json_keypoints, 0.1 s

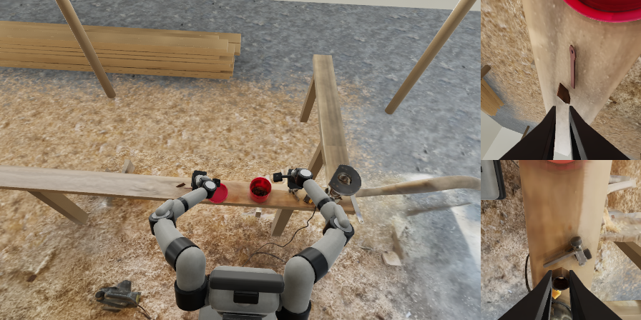R 540 -226 127, 3 3 -100, 100 2 3, 16. L 541 276 89, 28 42 -86, -95 -1 -31, 12. Camera -98 23 1357, 53 2 -85, 6 -100 2
{"right": {"points": [536.8, -230.5, 246.9, 522.2, -226.8, 126.5, 558.0, -226.2, 127.5]}, "left": {"points": [507.6, 225.7, 193.1, 525.2, 276.2, 84.4, 556.1, 276.5, 94.4]}}

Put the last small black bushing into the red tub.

{"right": {"points": [537.4, -190.0, 252.0, 528.5, -186.6, 132.0, 548.5, -186.1, 132.2]}, "left": {"points": [507.5, 225.9, 193.0, 525.1, 276.3, 84.3, 556.4, 276.7, 94.5]}}
